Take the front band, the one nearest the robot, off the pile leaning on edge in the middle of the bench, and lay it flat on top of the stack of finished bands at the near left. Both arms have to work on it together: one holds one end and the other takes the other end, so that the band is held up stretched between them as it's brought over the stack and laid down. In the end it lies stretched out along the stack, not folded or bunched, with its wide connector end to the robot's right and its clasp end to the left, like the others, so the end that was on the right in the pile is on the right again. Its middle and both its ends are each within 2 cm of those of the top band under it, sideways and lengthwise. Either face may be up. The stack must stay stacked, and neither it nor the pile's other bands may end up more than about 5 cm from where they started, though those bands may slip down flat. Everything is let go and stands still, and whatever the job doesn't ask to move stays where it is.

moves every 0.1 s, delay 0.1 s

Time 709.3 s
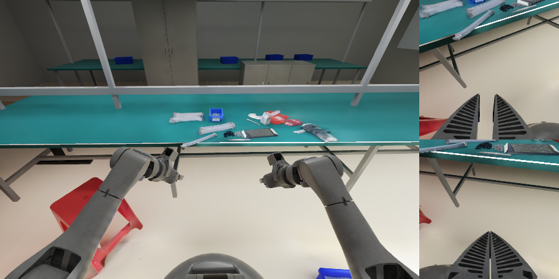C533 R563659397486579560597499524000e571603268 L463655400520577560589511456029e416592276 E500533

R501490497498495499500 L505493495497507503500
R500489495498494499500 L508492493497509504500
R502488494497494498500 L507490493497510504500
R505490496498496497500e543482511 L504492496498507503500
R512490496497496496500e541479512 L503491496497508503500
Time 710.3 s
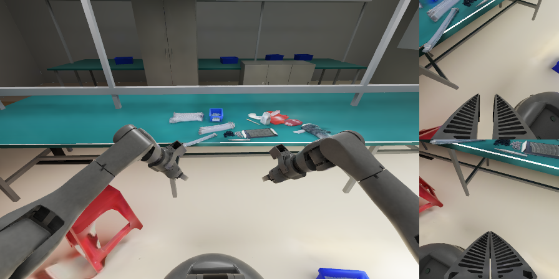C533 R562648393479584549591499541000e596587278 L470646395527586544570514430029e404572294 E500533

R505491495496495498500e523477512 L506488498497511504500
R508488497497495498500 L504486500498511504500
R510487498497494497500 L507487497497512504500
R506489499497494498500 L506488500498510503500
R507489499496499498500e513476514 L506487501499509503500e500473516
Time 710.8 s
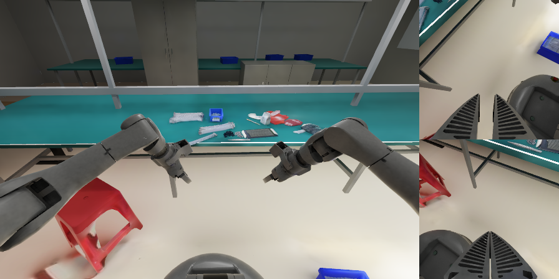C533 R561645388476589540586500552000e604578283 L474644391528591531553512416029e402559303 E500533

R508488498495502497500e514472516 L509489496498509503500e501474516
R510484501496503497500 L508485499498508503500
R510485504498502497500 L507487500499506502500
R508488501497504497500 L508488499499506502500
R507489497494507497500 L510490496498507502500
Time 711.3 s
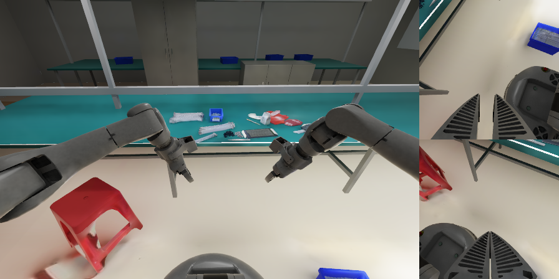C533 R562642384479593532586502551000e609567290 L477640387527594523541510409029e403549309 E500533

R509485500494508497500 L511488497499508502500
R509483504496507497500 L510489498499507502500
R507484502495507496500 L510489496499507502500
R505487499493508496500 L511488496498508503500
R504484502494509497500 L511489495498510503500
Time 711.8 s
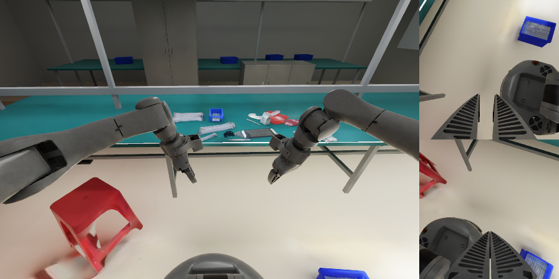C533 R564638380488597521592503540000e609557298 L482637383525596515529507405029e407542314 E500533

R503488503497506498500e500480512 L509489500500506501500
R503489503496506497500e499476513 L508491499499506502500e507477509
R503484502493509497500 L509492494497509503500e512471512
R503482505494509497500 L510484502499509502500
R502484504494509497500 L511486499499509502500
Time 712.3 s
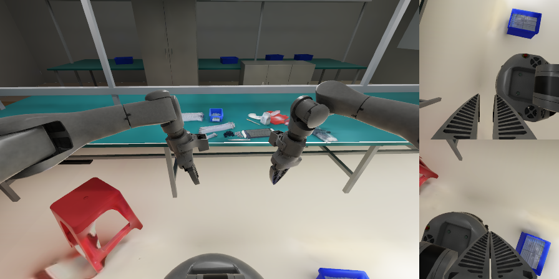C533 R565635377495599509596503527000e606548306 L485634380522597507515504401029e412532319 E500533

R502487500492510496500e491464518 L512490494498511503500
R501483505495509496500 L511490496498510503500e517473510
R498480513500505499500 L507492500499505502500e511479506
R500490509 L503490507
R502498503 L501497503
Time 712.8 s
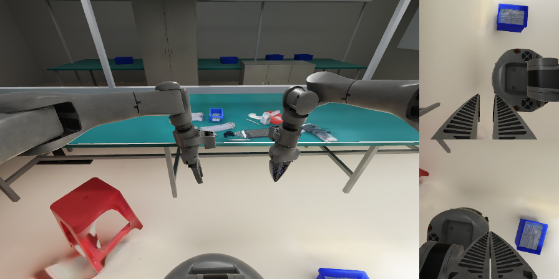C533 R565630376500600499599500516000e602537312 L489631377519598501503500400029e418524323 E500533

hold
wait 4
B505499501
B510498503
B514496504
B518495505
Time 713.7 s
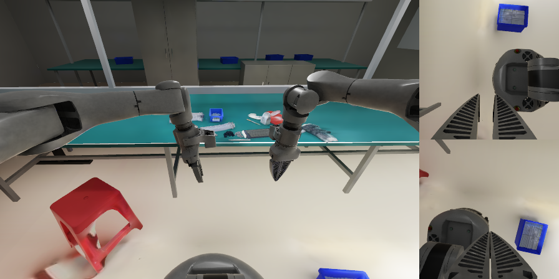C533 R566630376500600499599500515000e602537313 L489630378519598501502501400029e418524323 E500533

B520494506
B521494506
B522494506
B522494506
B522494506
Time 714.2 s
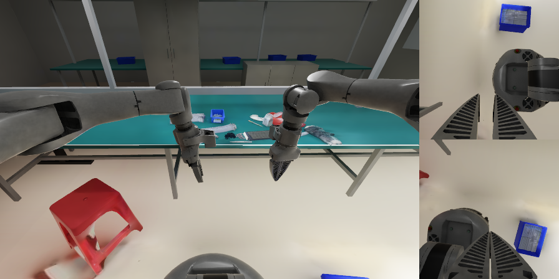C534 R568631373500600499599500516000e605538310 L491632374519598501503501400029e420525318 E500533

B522494506
B521494506
B521494506
B521494506
B521494506
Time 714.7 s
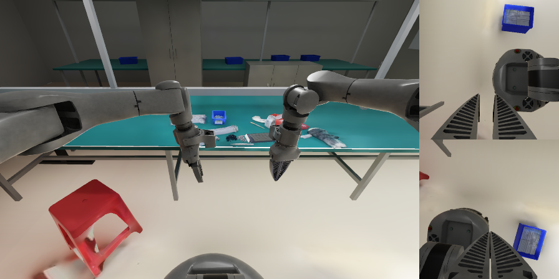C533 R566629374500600499598500519000e605536312 L490630373519598502507501400029e421523314 E500533

B522494506
B522494506
B522494506
B522494506
B521494506
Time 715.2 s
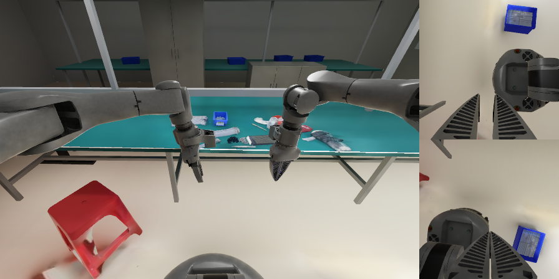C533 R565627377500600499599500517000e603533315 L489627378519598501504501400029e418520321 E500533

B521494506
B521493505
B521493506
B521493506
B522494506
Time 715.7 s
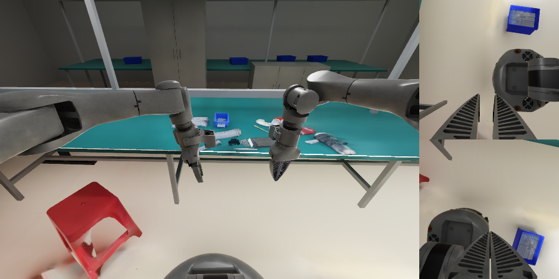C533 R567632377500600499599500517000e604539314 L490633377519598501504501400029e420526321 E500533

B522494506
B522494506
B522494506
B521494506
B521494506
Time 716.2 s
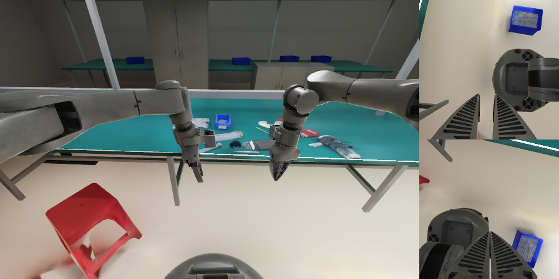C533 R568629374500600499599500516000e605535310 L492629375519598501503501400029e421522319 E500533

B521494506
B521494506
B521493506
B522493506
B522493506
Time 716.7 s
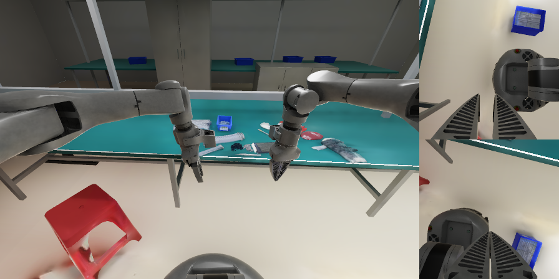C533 R568631376500600499598500518000e606537314 L491631376519598502505501400029e421524320 E500533

B522494506
B522494505
B521494506
B521494506
B521494506
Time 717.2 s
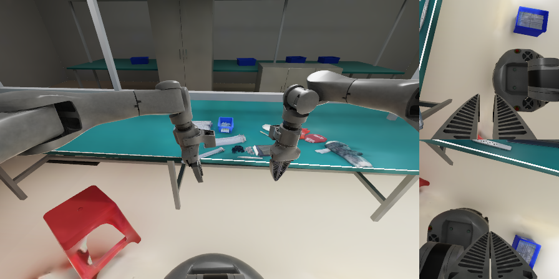C533 R568629376500600499598500518000e606536313 L491629376519598502505501400029e421522319 E500533

B521494506
B521494506
B522493506
B522493506
B522493506
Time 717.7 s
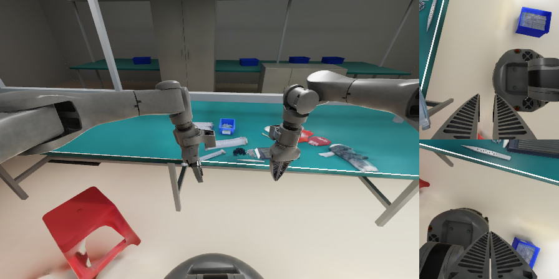C534 R564631374500600499598500517000e602538311 L488631374519598502505501400029e417524317 E500533

B522494506
B521494506
B521494506
B521494506
B521494506
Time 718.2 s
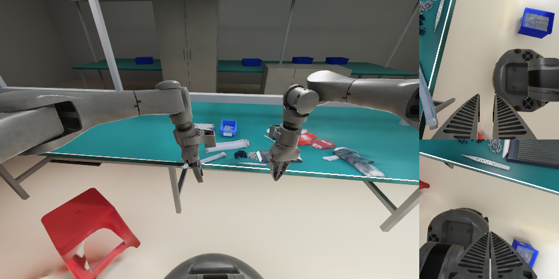C533 R568631379500600499599500516000e605537316 L491631380519598501503501400029e420524325 E500533

B521493506
B521493506
B521493506
B522494506
B522494506
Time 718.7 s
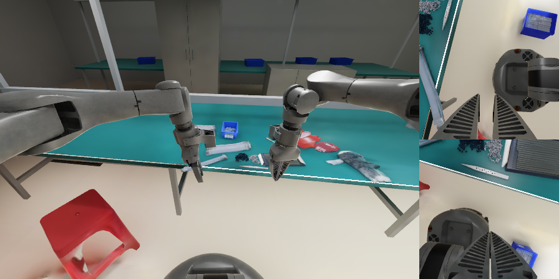C533 R566631374500600499599500516000e603537311 L489631375519598501503501400029e418524320 E500533

B522494506
B521494506
B521494505
B521493505
B521493506
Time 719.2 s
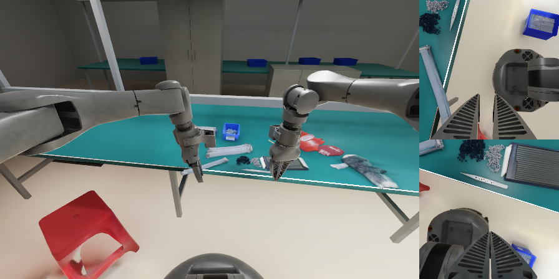C532 R568626378500600499599500517000e605533315 L491627378519598501504501400029e421520321 E500533

B521493506
B521494506
B521494506
B522494506
B522494506
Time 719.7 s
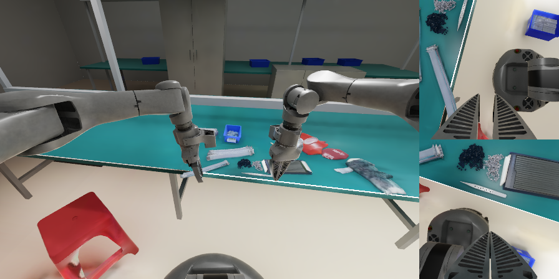C534 R565632373500600499599500516000e602538310 L489632374519598501503501400029e418525318 E500533

B522493506
B522493506
B521493506
B521494506
B521494506
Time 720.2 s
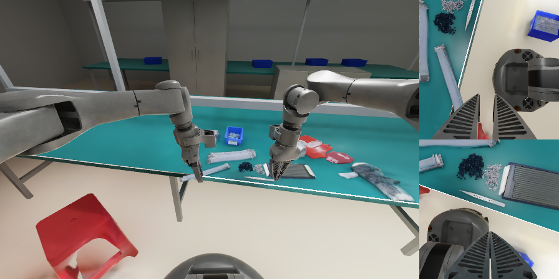C534 R568630374500600499599500516000e604537311 L491630376519598501503501400029e420524320 E500533

B521494506
B521494506
B521493506
B521493506
B521493506
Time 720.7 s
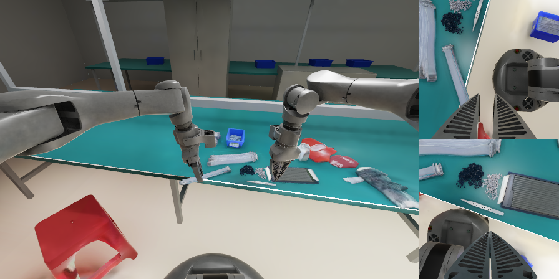C533 R570631372500600499599500516000e607538309 L493632374519598501503501400029e422525318 E500533

B521493506
B522494506
B522494506
B522494506
B521494506
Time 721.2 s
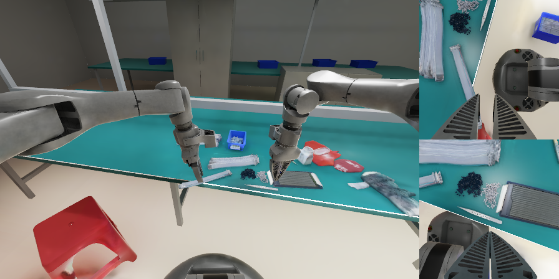C533 R570632372500600499599500516000e607539309 L493633373519598501503501400029e422526317 E500533

B521494506
B521494506
B521493506
B521493506
B521493506
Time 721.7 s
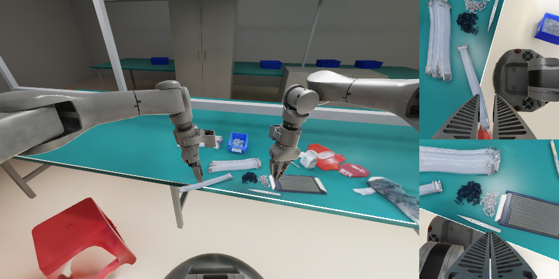C533 R565629380500600499599500517000e602536317 L489630381519598501504501400029e418523324 E500533

B521493506
B521494506
B521494506
B521494506
B522494506
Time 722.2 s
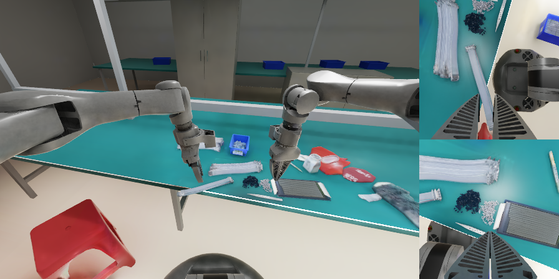C533 R570627372500600499599500515000e606534308 L493628373519598501502501400029e422521318 E500533

B522494506
B522494505
B522494506
B521494506
B521494506
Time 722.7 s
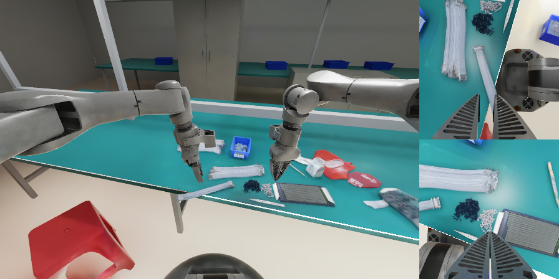C533 R570632379500600499599500516000e607538316 L494632380519598501503501400029e423525325 E500533

B521494506
B521494506
B521494506
B521494506
B522494506
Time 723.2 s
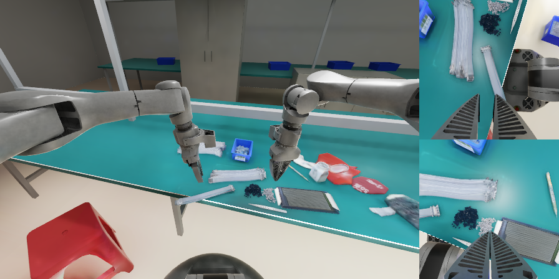C533 R568630374500600499599500517000e606537311 L492630375519598501504501400029e421524318 E500533

B522495506
B522495506
B522495506
B521495506
B521495506
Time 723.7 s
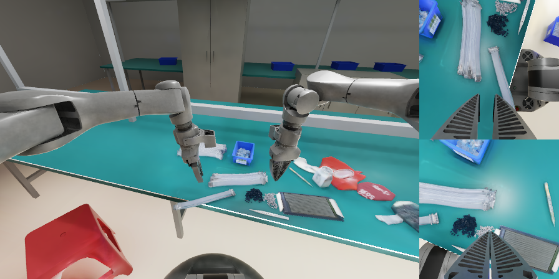C533 R563629379500600499599500517000e601536316 L487629380519598501504501400029e416522323 E500533

B521496506
B517497504
B512498502
B508499501
hold
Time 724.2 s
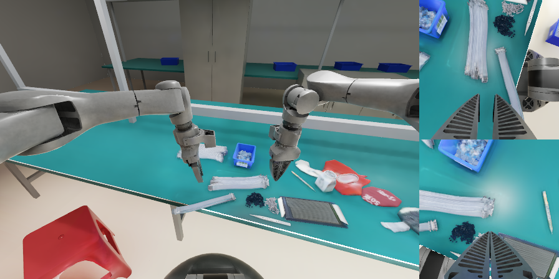C533 R565631374500600499599500517000e602538311 L488631374519598501504501400029e418524318 E500533

hold
hold
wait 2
R499502501503493499500 L501502500
R499505502506486498500 L501503500
R497508498506482498500 L501505500
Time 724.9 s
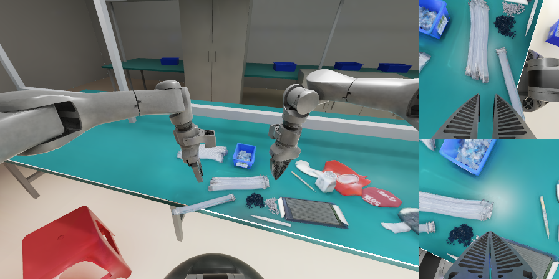C533 R565631375501600503597498523000e603538310 L488631374519598501504501400029e418524318 E500533

R498510496506482497500e512499491 L501506500
R498510495506483498500e513496490 L501506500e502492501
R496503503508483498500 L501506501500499500500e502491501
R497503503508483498500 L501500505
R497509496506482498500 L501503502
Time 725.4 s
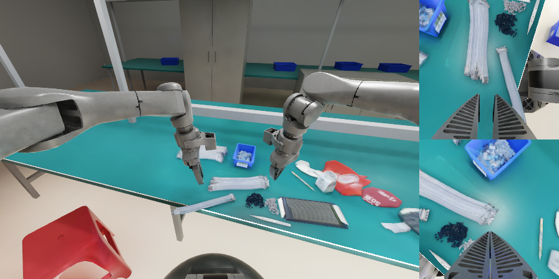C533 R565633377503598518586488550000e608539306 L489634374519598501505501400029e419523318 E500533

R498510495505483498500e514497486 L501505500
R497510495505483498500e515492486 L501506499
R495500504508483499500 L501507499
R495501503508483499500 L501507499500500499500e501497500
R496504500507482498500 L501506499e501496500
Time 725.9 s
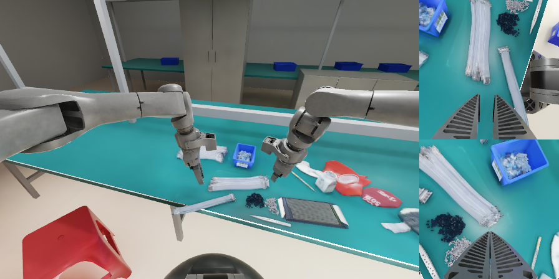C533 R565637377501596529566477572000e615539298 L489636374519598502505501400029e420524319 E500533

R495504499507482498500 L500502503
R494503500508483499500 L500503502501499500500
R494503500508483499500 L500505500
R495503500507483499500e513494478 L500505498
R495502500507483499500e512494478 L500505499
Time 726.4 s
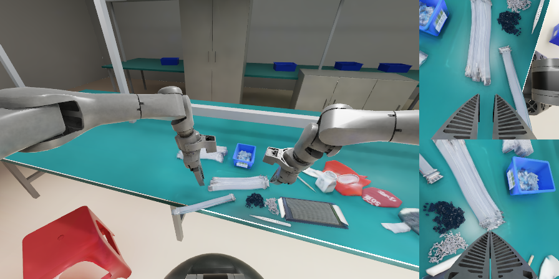C533 R565641378494591541540465585000e622539288 L489638375519598503505502400029e420523319 E500533

R494498505507486499500 L500506499
R493501503505489500500 L501507499
R494504500503491500500 L501507499
R495504499503492500500 L501506499
R496503500502495500500 L500504500
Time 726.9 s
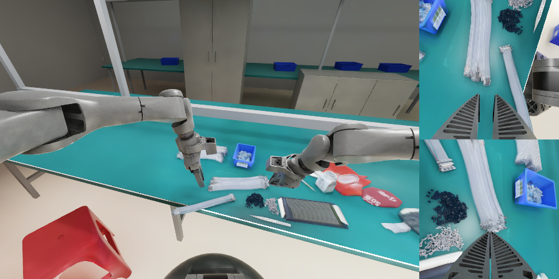C533 R564643379488587547521456587000e625538281 L490640375519598503506502400029e420525319 E500533

R495503499502495500500 L500504500
R496504499503493500500 L500505500
R497506498502493500500 L500506500
R498506498502493500500 L500506500
R500507499502493499500 L500506499
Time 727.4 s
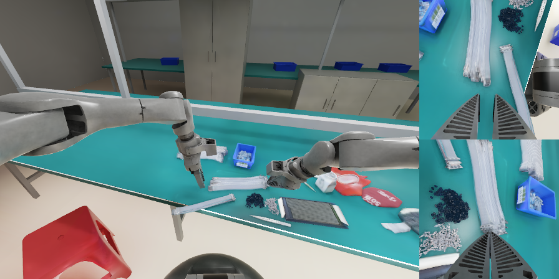C533 R563644380483585550510451587000e627539278 L490641375519598503506501400029e421525319 E500533

R501506497501496500500 L500504499
R500506498501496500500 L500504500
R501507498502495499500e501496497 L500505500500499500500
R500508498502493499500e502496496 L499506500
R498498507505492499500 L499505499
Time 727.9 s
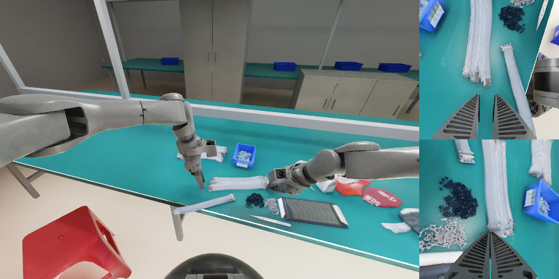C533 R563648378479584550501449586000e627539275 L490643375519598503506502400029e421526319 E500533

R499501503504493499500 L500505500
R501503499501497500500 L500503500
R501502499 L500502499
R501502498
R500502498
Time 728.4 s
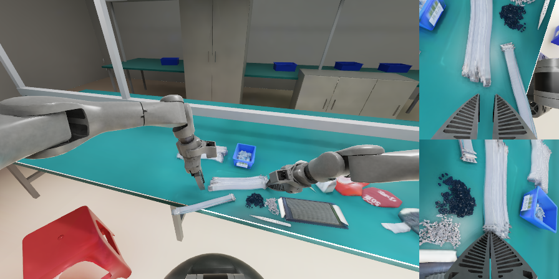C533 R563648380476582552494445584000e628539274 L490644375519598503507501400029e421527319 E500533

R500502498
R500502499
R500502499
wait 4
R499501500 L503503500
R498502501 L506506500
R498502501 L507507500
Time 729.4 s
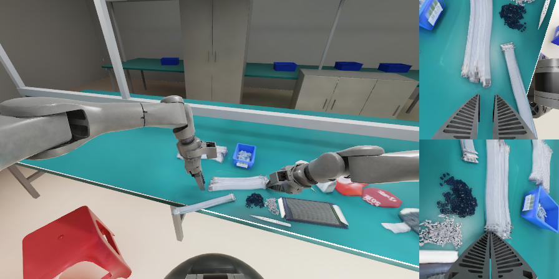C533 R563648380476582552495446584000e628539274 L490645375519598503507502400029e422528319 E500533

L504505500
R499500502 L503505500
R498500503 L503506500499500501500
R499500503e499494507 L502504500
R498499503e499493507 L502503499
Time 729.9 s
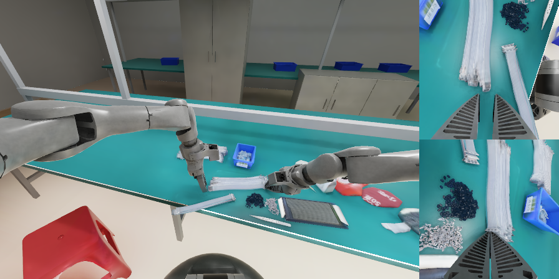C533 R561650379476582551495446584000e627539275 L492648375519598502507501400029e424529320 E500533

R500500500500500500500 L500500500 B500500500
R500500500
hold
hold
R501499501
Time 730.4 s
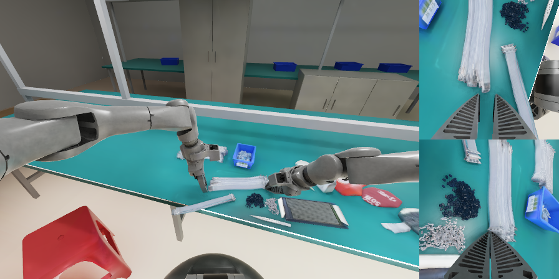C533 R562650379476583551495447584000e627539275 L492648375519598502507500400029e425529320 E500533

R501499501
R501499502
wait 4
R499497502 L501501500
R499494504501501499500 L501503500
R500495504 L501502500
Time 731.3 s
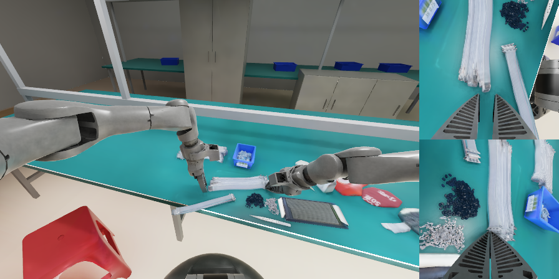C533 R562650379476583551495447584000e627539275 L492648375519598502507501400029e425529320 E500533

R496496502 L500503499
R494497502 L500503499
R492497501 L500503499
R491498500 L500503500
R492499499e499493506 L500503500
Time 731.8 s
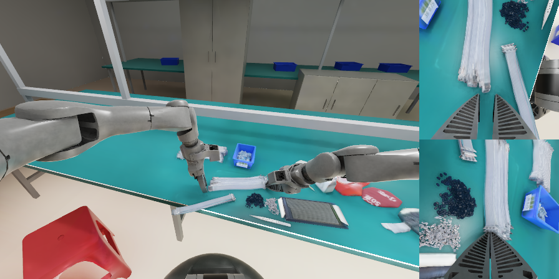C533 R562649381478582552495446584000e627539276 L492648375519598502507500400029e425529320 E500533

R492499498e499492506 L501502500
R493495503
R493497501
R495500499 L500501500
R493500498
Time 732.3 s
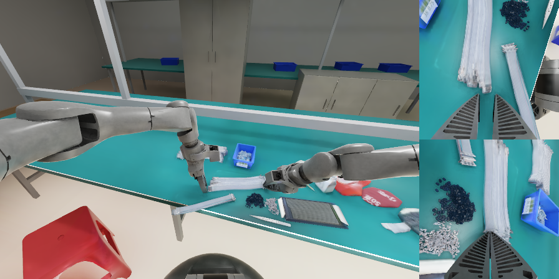C533 R560649381477582552495446584000e626537279 L492649375519598502507500400029e425530320 E500533

R492500498
R491500497
R490500497e498494506
R491500496e499493506
R493497498
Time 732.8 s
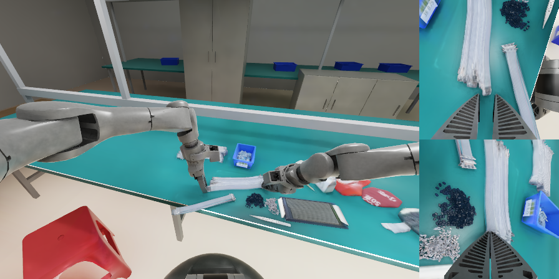C533 R558649380477582552495446584000e626536280 L492649375519598502507500400029e425530320 E500533

R495496498
R496499497
R497500497
R498500497
R498501497
R498501497
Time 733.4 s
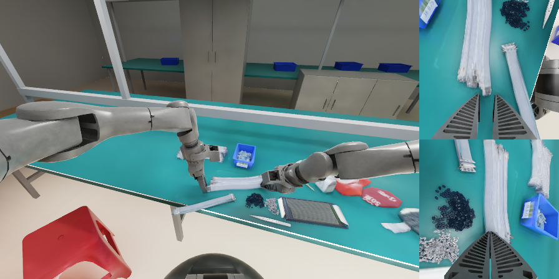C533 R556648380477582552495445584000e626535281 L492649375519598502507500400029e425530320 E500533

R498500498
R498500499
hold
hold
hold
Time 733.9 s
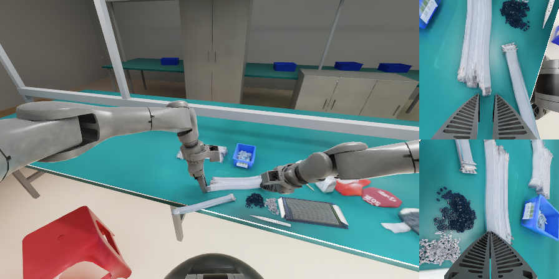C533 R556648380477582552495446584000e626535281 L492649375519598502507500400029e425530320 E500533

hold
R502500499
R504500499500499501500
R505499500
R507498502
R508499503
R507500503
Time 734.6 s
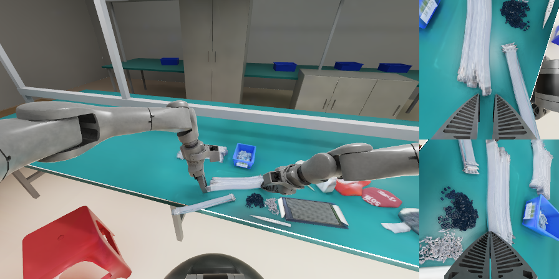C533 R557648379475582551495446584000e626535279 L492649375519598502507500400029e425530320 E500533

R508500503e500494501
R509500503e501493501
R507495509
R506497506
R505500503
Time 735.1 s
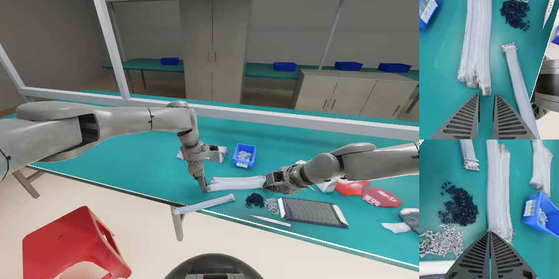C533 R559648379476582551495446584000e627534279 L492649375519598502507500400029e425530320 E500533

R504500503
R504500503
R503500503
R503500503
R502500502
hold
